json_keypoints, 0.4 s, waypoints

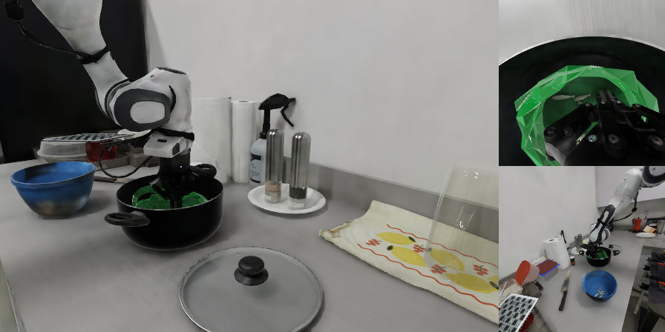R 625 55 33, 4 11 -99, 98 -20 1, 5. Camera 239 -596 368, 68 68 -29, 71 -70 2
{"arm": {"points": [620.8, 42.4, 152.0, 612.9, 57.8, 32.7, 637.2, 52.9, 33.0]}}

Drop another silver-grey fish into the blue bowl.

{"arm": {"points": [574.7, 43.6, 244.7, 564.7, 48.4, 124.8, 584.7, 44.4, 124.7]}}
